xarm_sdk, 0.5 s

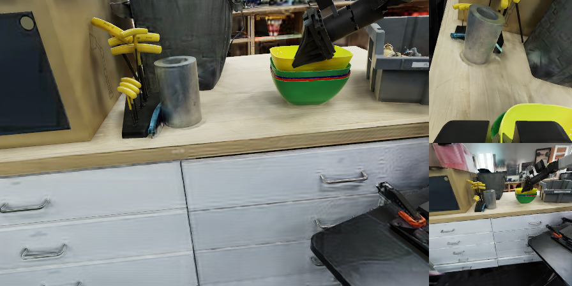R 398 120 126, 61 65 -46, 80 -50 35, 2. Camera -184 577 316, 82 -32 -48, -40 -91 -7
arm.set_servo_cartesian([398.5, 119.9, 126.4, 142.7, -55.1, 90.0])
arm.set_gripper_position(24)

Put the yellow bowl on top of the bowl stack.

arm.set_servo_cartesian([400.1, 117.3, 123.6, 140.6, -55.6, 91.7])
arm.set_gripper_position(0)
